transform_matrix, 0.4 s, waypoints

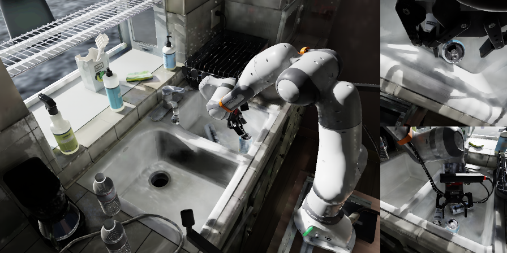R 404 -250 -33, -54 -28 -80, 46 -89 -1, 88. Camera 109 718 907, 39 -62 -68, -85 -53 -2
matrix: 0.702 0.465 -0.540 0.404 0.374 -0.886 -0.275 -0.250 -0.606 -0.009 -0.796 -0.033; gripper: 0.088

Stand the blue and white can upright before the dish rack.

matrix: 0.699 0.468 -0.541 0.395 0.377 -0.884 -0.278 -0.248 -0.608 -0.009 -0.794 -0.102
